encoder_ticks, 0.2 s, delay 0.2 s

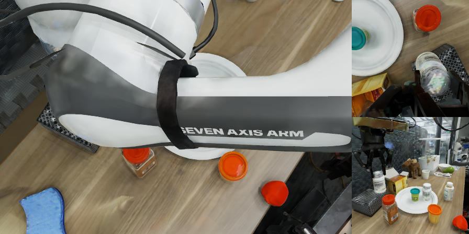R joints 15 20 11 -92 -4 112 39, 600 273 175, -1 3 -100, 21 98 3, 39. Camera 361 354 736, 23 -23 -95, -69 -72 0
2219,2279,2169,1002,2006,3322,2488,39

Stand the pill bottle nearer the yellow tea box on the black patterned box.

2268,2413,2166,1182,1967,3270,2509,0
